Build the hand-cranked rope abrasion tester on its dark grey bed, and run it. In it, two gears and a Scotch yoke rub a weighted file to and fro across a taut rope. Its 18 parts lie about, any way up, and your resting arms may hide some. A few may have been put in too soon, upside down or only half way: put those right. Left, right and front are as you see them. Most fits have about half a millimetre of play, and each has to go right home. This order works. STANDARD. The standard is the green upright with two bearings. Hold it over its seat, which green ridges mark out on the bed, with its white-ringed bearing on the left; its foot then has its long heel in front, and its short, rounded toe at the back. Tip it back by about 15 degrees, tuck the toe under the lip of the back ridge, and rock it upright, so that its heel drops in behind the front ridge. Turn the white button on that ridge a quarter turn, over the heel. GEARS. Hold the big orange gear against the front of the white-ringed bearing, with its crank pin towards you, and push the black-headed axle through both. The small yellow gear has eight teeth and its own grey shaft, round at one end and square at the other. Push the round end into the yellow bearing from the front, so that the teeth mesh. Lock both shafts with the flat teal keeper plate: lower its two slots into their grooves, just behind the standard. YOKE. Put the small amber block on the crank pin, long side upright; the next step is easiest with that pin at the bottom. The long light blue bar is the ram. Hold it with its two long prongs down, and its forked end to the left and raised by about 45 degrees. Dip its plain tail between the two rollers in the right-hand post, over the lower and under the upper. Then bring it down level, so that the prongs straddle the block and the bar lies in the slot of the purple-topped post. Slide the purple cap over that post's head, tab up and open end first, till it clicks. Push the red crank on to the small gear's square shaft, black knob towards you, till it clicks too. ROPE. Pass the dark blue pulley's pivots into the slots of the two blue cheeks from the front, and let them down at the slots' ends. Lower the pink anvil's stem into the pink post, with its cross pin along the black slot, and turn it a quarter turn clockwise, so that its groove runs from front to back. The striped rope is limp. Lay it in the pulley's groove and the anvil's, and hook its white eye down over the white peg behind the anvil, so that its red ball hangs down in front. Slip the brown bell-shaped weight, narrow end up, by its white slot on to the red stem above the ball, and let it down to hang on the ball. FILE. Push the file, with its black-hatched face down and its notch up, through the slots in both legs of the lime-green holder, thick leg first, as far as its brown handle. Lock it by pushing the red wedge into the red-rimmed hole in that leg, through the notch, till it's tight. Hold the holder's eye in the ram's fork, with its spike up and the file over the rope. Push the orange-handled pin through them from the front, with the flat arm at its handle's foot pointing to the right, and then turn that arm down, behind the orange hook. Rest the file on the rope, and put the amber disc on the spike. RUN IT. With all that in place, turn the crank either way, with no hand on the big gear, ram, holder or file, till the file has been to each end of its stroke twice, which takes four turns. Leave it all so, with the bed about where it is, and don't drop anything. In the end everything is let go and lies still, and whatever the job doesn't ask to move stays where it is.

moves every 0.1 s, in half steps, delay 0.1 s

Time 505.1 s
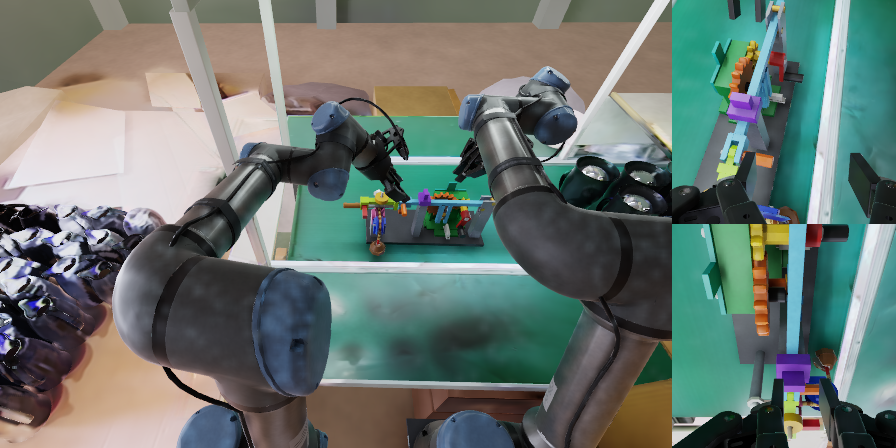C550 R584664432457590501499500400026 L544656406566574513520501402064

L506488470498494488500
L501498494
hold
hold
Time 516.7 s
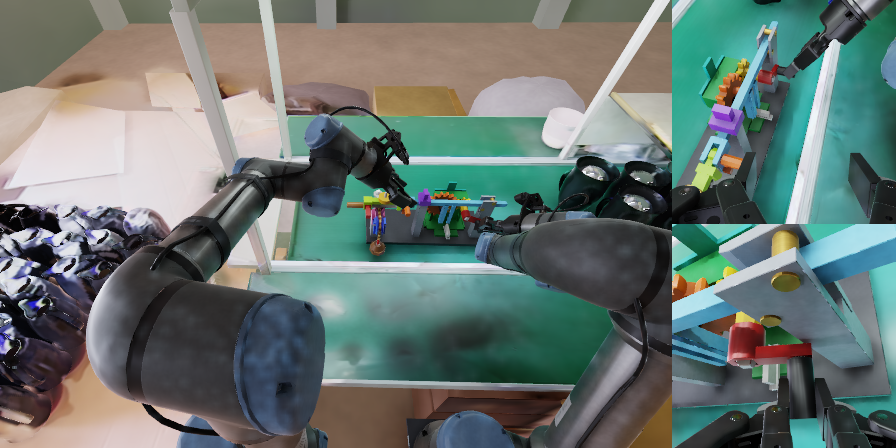C550 R608709419462571559587549497019 L545654403569571515522498402064

R476528501
R474524501
R470522502
R480514502
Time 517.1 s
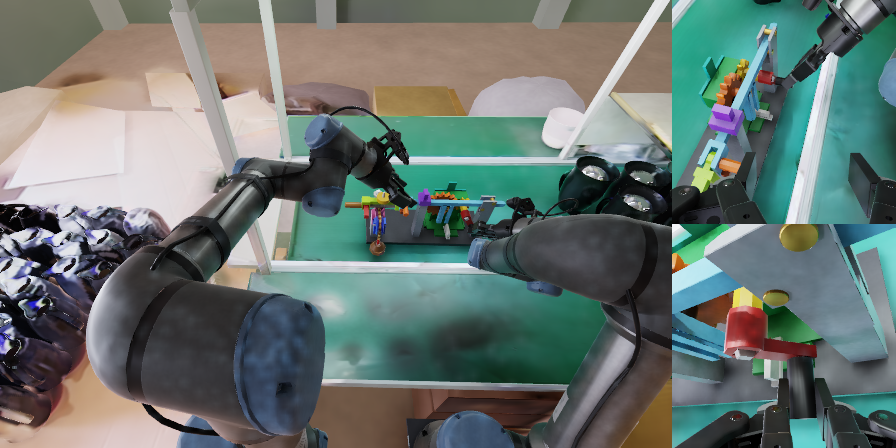C550 R604713419462571559587549497019 L545654403569571515522498402064

R478508501
R476504501
R465506501
R478502503
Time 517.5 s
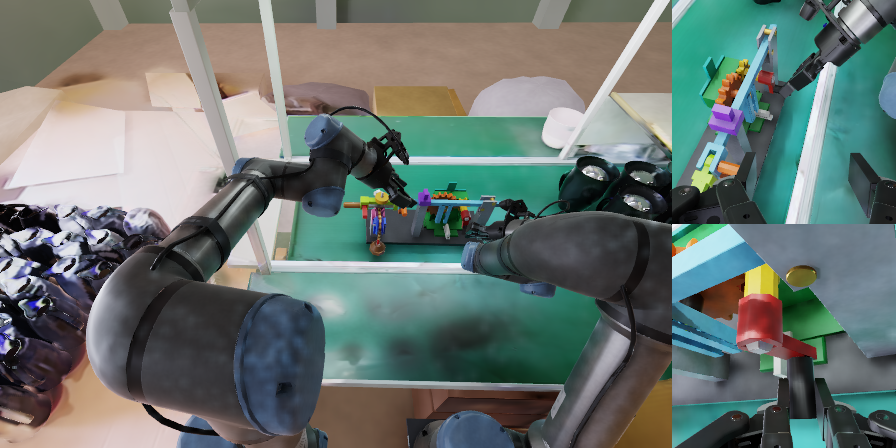C550 R600714419462571559587550497019 L545654403569571515522498402064

R478496501
R476492501
R467488501
R466480503
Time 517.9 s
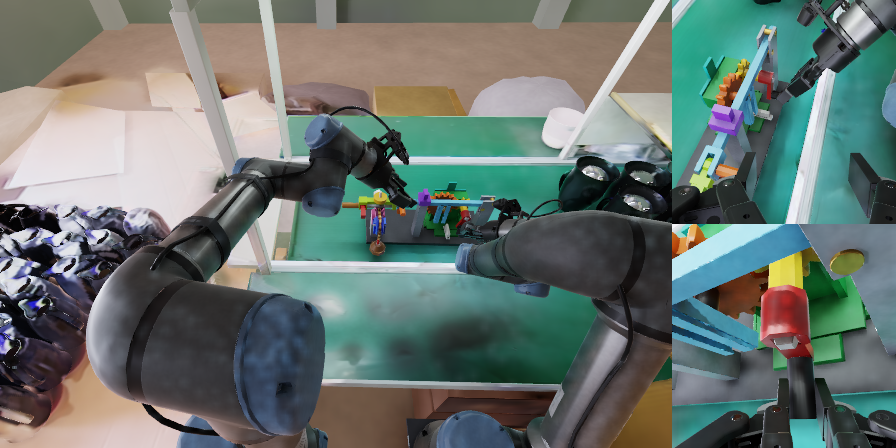C550 R595712419462571559587549497019 L545654403569571515522498402064

R465472501
R470460502
R476456501
R488452500
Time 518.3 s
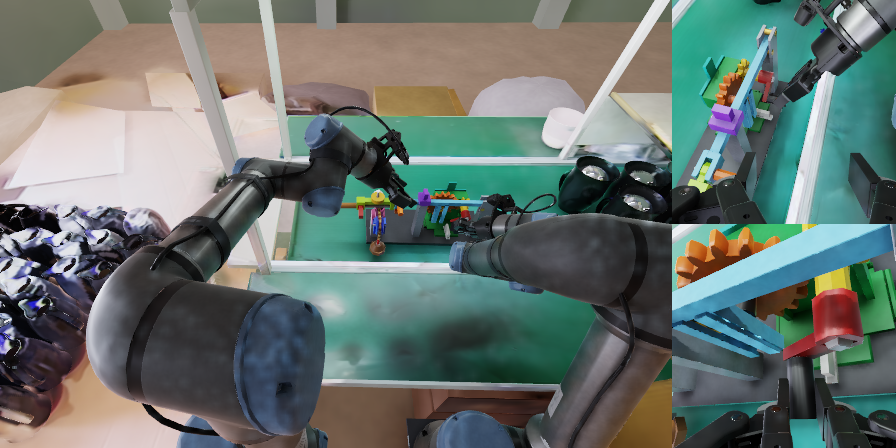C550 R590706420462571559587549497019 L545654403569571515522498402064

R496450501
R511452502
R518452500
R531460500
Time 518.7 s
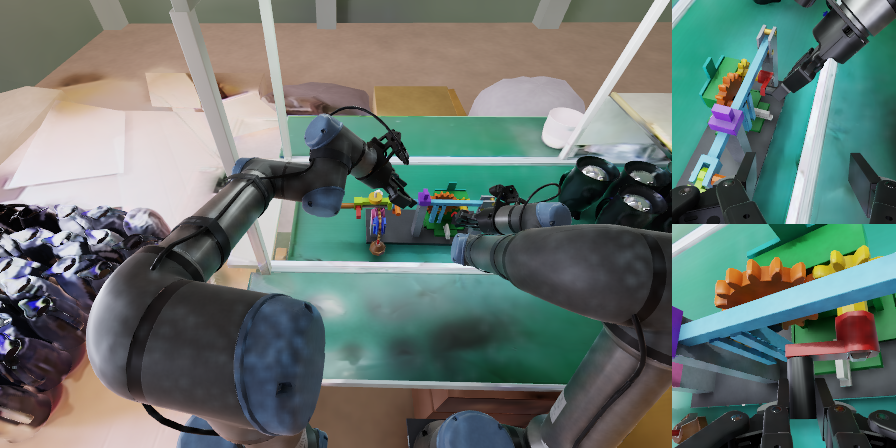C550 R591697419462571559587550496019 L545654403569571515522498402064

R537464500
R539478500
R537486500
R535492499
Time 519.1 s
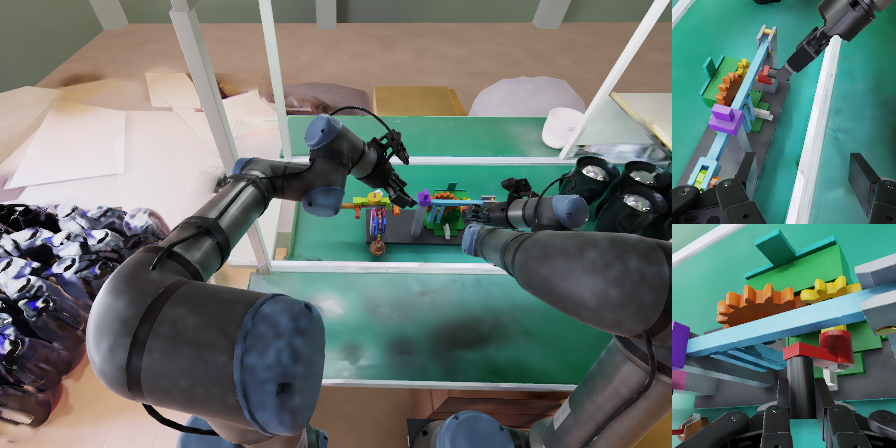C550 R597694419462571559587550497019 L545654403569571515522498402064

R522496499
R520502500
R523508501
R533510501
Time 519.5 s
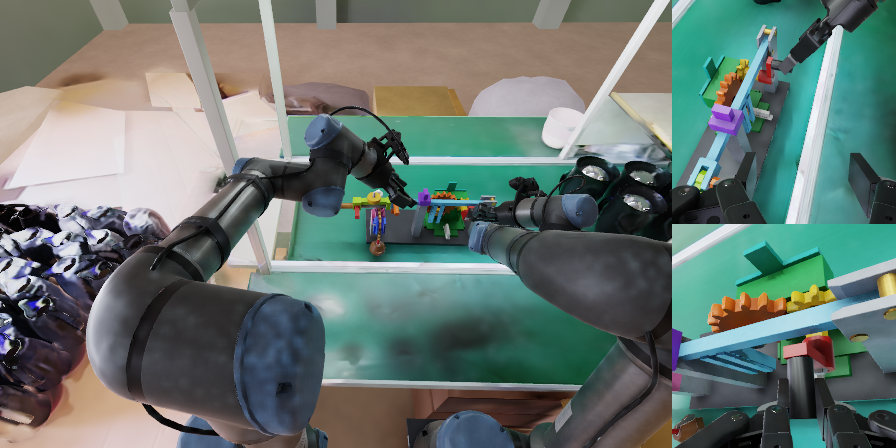C550 R602694419462571559587549497019 L545654403569571515522498402064

R531514500
R529520500
R526522499
R518516500
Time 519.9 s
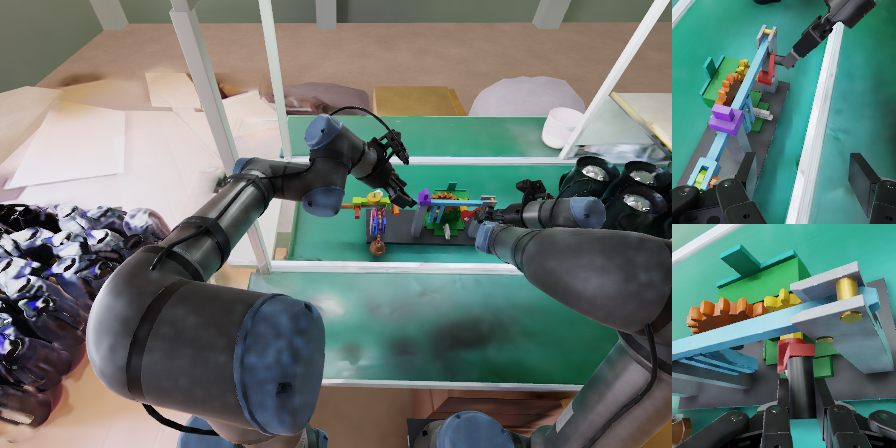C550 R607697419462571559587550497019 L545654403569571515522498402064

R512518500
R511524502
R515532501
R510522500
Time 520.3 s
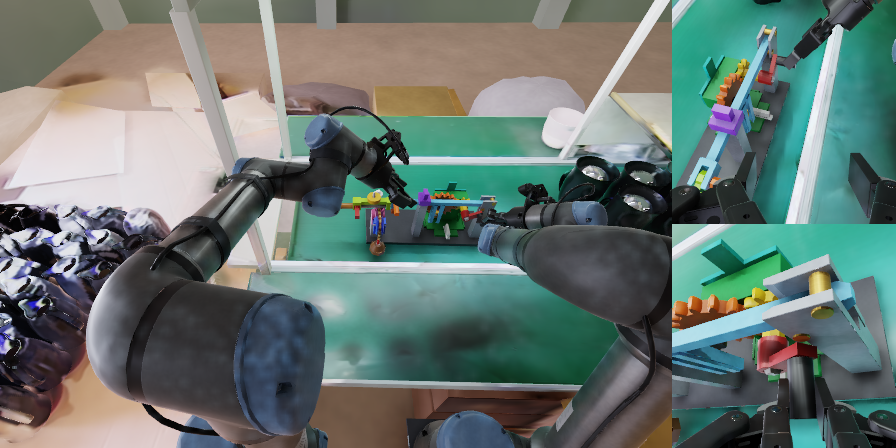C550 R609700419462571559587550497019 L545654403569571515522498402064

R504520501
R500524502
R500534500
R500524500
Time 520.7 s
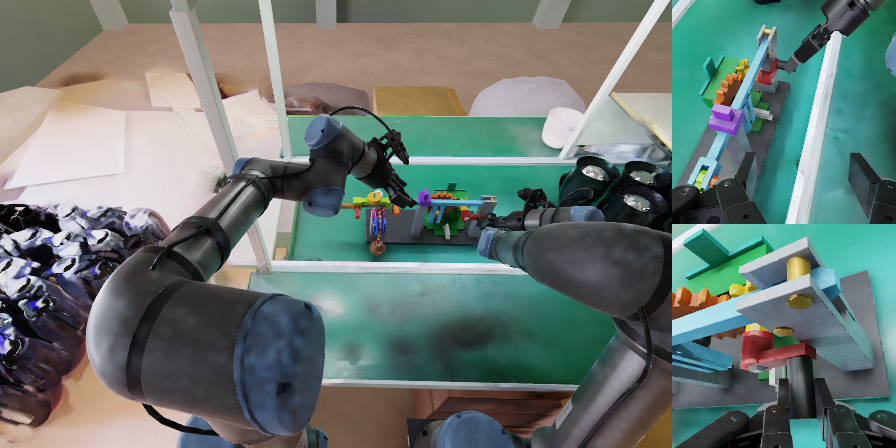C550 R610704419462571559587549497019 L545654403569571515522498402064

R494522499
R490526500
R486534501
R480530500
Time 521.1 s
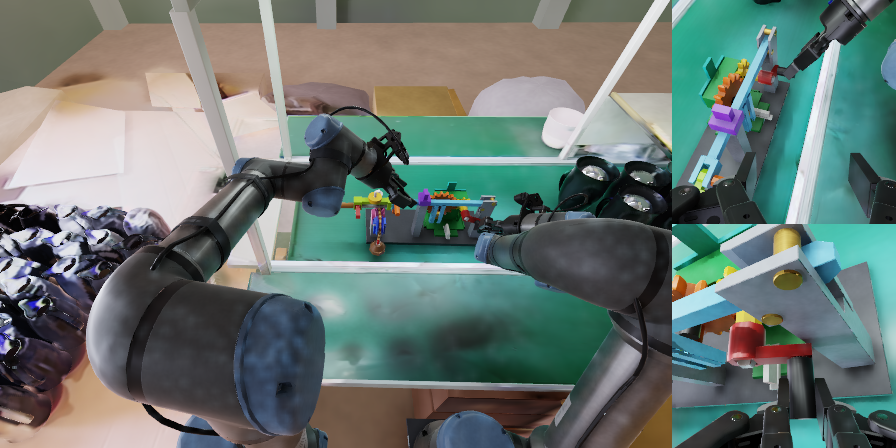C550 R608709419462571559587549497019 L545654403569571515522498402064

R476526501
R471524500
R482518502
R482512500
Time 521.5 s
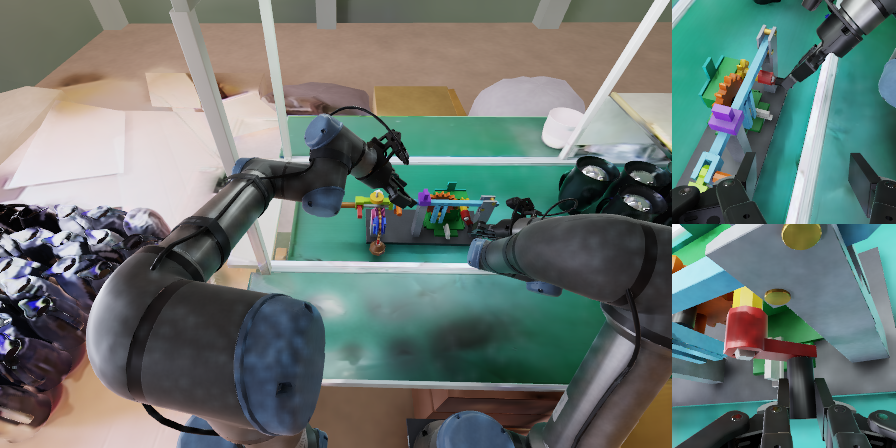C550 R604712419462571559587549497019 L545654403569571515522498402064

R480508500
R474508501
R476506501
R478504503
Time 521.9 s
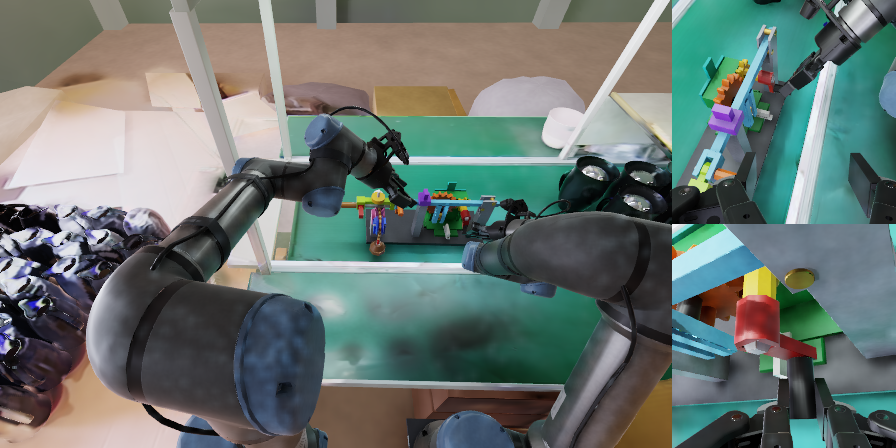C550 R601713419462571559587549497019 L545654403569571515522498402064

R480502500
R482498502
R484496501
R484496501
